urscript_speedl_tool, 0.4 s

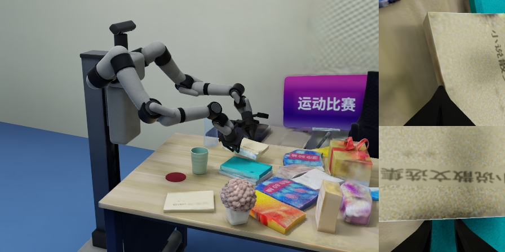R 213 762 1761, 30 88 38, 81 -3 -58, 25. L 305 754 1884, 15 78 -61, -68 -37 -63, 0. Camera 847, 0 34 94, 100 0 0

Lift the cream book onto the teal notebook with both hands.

speedl(in_tool([-0.168, 0.120, -0.082, -0.01, -0.01, 0.01]), a=5) # right
rq_move(186) # right
speedl(in_tool([0.104, 0.136, 0.154, 0.01, 0.00, 0.01]), a=5) # left
rq_move(255) # left
